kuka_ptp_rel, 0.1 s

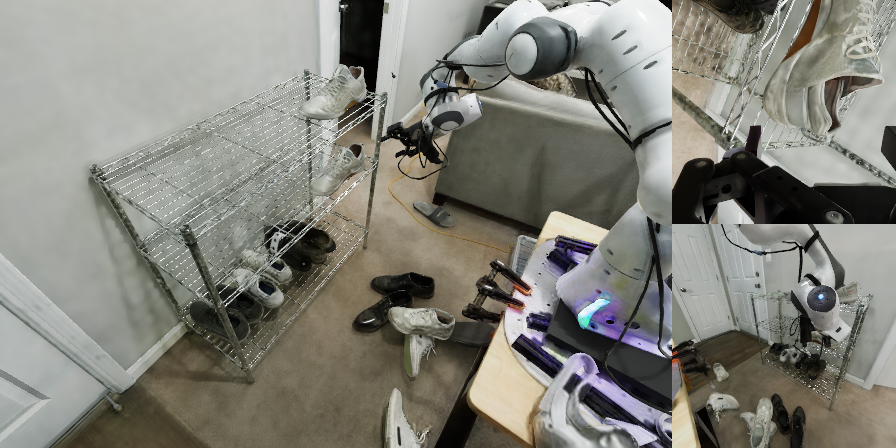R joints -23 57 -8 -88 102 144 -56, 706 -322 3, 73 18 -65, 53 45 72, 87. Camera 204 665 650, 43 -57 -69, -79 -61 1

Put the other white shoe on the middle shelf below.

END
